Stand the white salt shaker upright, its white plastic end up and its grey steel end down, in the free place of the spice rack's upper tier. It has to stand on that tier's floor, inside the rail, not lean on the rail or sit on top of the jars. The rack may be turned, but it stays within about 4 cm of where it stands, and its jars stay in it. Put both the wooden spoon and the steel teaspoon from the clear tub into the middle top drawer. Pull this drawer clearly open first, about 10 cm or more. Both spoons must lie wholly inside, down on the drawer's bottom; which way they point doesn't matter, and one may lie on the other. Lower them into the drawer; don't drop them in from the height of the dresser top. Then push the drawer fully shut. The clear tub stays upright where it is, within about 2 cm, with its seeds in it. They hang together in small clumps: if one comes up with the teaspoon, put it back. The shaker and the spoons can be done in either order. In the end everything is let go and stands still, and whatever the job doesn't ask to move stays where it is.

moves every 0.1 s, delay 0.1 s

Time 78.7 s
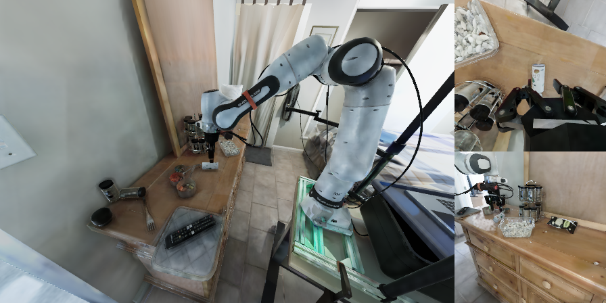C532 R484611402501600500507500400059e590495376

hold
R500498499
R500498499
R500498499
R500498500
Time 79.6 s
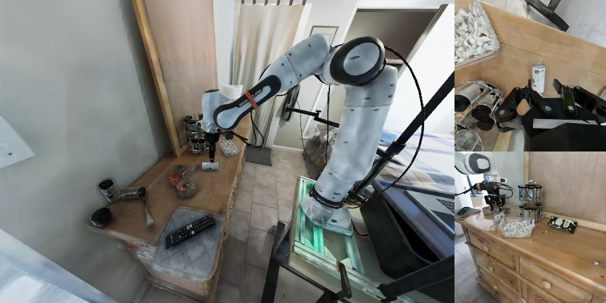C532 R485610403500600500507500400059e591495375

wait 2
R499513500
R499525501
R499534502
R498538502
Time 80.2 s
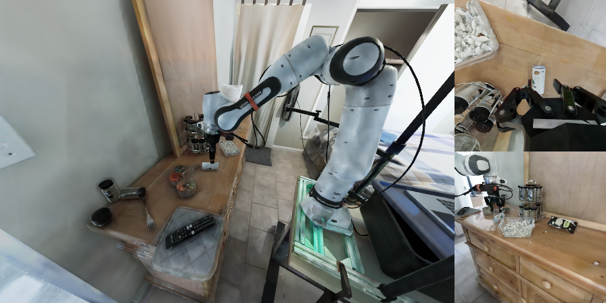C532 R485613402499600501507501400059e590495376

R497534503
R496528503
R496521503
R496516503
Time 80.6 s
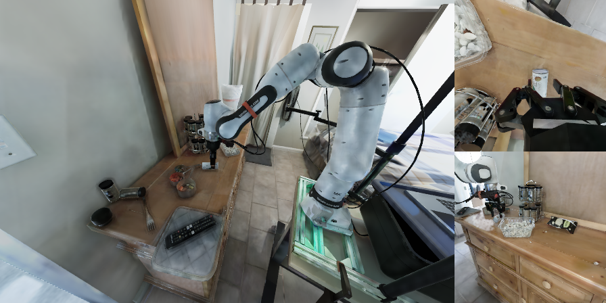C532 R486622402499600500507500400059e588497379

R496512503
R496511503
R497509503
R497507503
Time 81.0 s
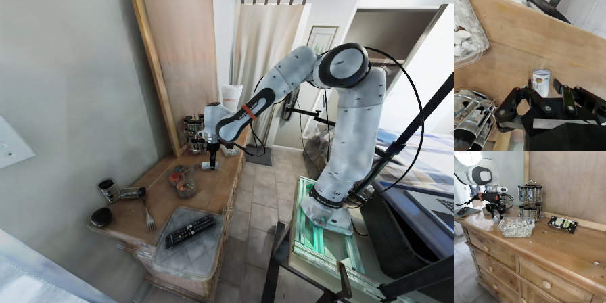C532 R485624402499600500507500400059e587498380

R497506502
R497506502
R497506502500500499460
R497506502500500499460
